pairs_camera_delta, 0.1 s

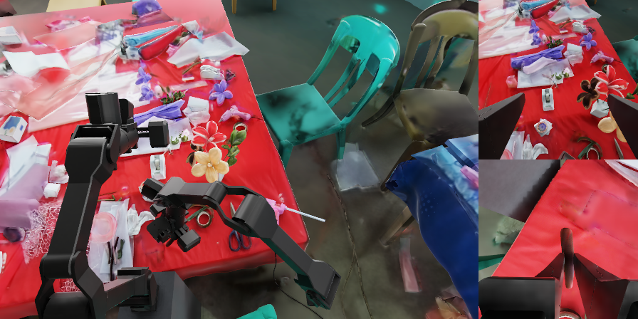R -210 247 928, -20 73 65, -69 -58 44, 8. L -259 -75 743, -1 -27 96, 100 -4 0, 85. Camera 975, -1 -56 -83

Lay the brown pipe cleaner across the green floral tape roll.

R: position x=+24 y=-6 z=+5 rotation rx=+0.2 ry=+10.6 rz=+13.9 grip=-6 | L: position x=+0 y=+0 z=+0 grip=+1
